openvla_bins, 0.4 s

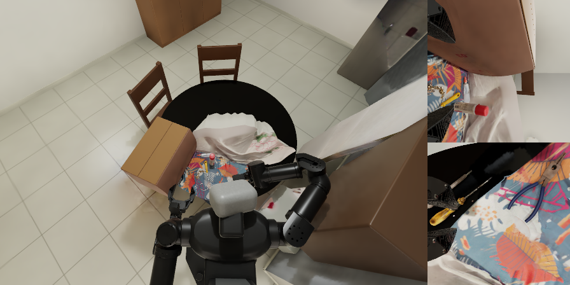R 246 232 1316, 6 25 97, -26 -93 25, 30. L -176 251 1155, 12 -74 67, 99 12 -5, 92. Camera 1340, 0 -46 -89

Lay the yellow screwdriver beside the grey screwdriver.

92 121 130 135 129 184 87 128 128 128 128 128 128 255
